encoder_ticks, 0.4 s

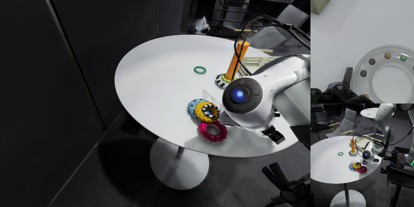R joints 19 32 6 -133 -56 125 -14, 401 46 7, 0 -71 -70, -100 1 0, 84. Camera 282 521 439, 62 -30 -72, -42 -91 1
2264,2408,2121,534,1409,3474,1887,84

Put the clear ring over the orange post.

2261,2389,2124,525,1418,3466,1873,43
